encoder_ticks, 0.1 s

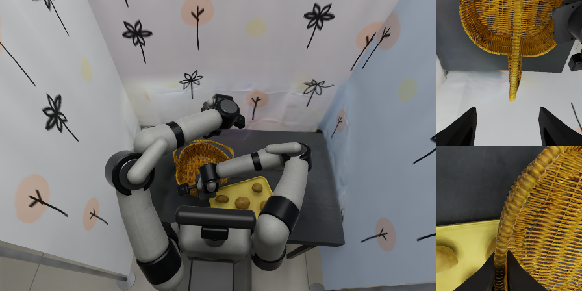R joints -77 20 -91 -128 53 71 -5, 226 58 157, 7 9 -99, 95 30 9, 7. L joints -137 26 -95 -96 40 53 -85, 348 57 438, 1 27 -96, -100 -5 -2, 50. Camera -157 -1 1197, 51 1 -86, 7 -100 2
1168,2270,1016,594,2646,2854,1987,7,490,2348,964,950,2503,2649,1078,50

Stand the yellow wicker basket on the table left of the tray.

1168,2270,1016,594,2646,2854,1987,0,505,2357,951,914,2527,2656,1136,40
